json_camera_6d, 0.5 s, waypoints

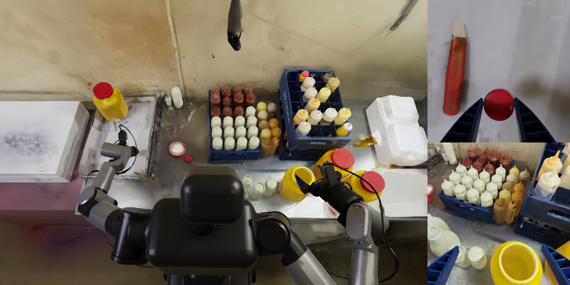R 390 124 996, -29 -40 87, 93 -35 14, 102. L -479 58 1394, -11 5 99, 97 -22 12, 38. Camera 1343, 0 -46 -89
{"right": {"position": [0.390, 0.124, 0.996], "rotation": [-0.248, -0.845, -0.473, 0.926, -0.351, 0.141], "gripper": 0.102}, "left": {"position": [-0.479, 0.058, 1.394], "rotation": [-0.227, -0.974, 0.019, 0.967, -0.223, 0.120], "gripper": 0.038}}

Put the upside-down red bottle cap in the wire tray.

{"right": {"position": [0.390, 0.124, 0.996], "rotation": [-0.248, -0.845, -0.473, 0.926, -0.351, 0.141], "gripper": 0.102}, "left": {"position": [-0.479, 0.081, 1.436], "rotation": [-0.231, -0.973, 0.025, 0.966, -0.226, 0.121], "gripper": 0.054}}
